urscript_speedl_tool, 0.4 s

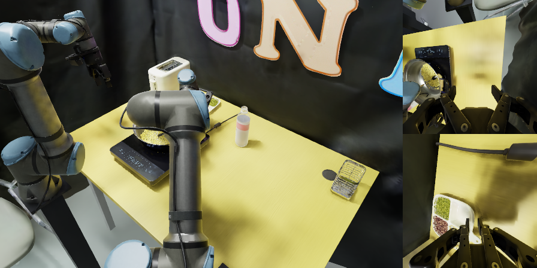R -29 887 1219, 16 90 40, -34 43 -84, 24. L -452 687 1150, 20 96 -17, -72 26 64, 87. Camera 912, -1 65 76, 100 2 0

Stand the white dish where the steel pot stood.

speedl(in_tool([0.001, -0.002, 0.004, 0.00, 0.00, 0.00]), a=5) # right
rq_move(255) # right
speedl(in_tool([0.000, 0.000, 0.000, 0.00, 0.00, 0.00]), a=5) # left
rq_move(1) # left
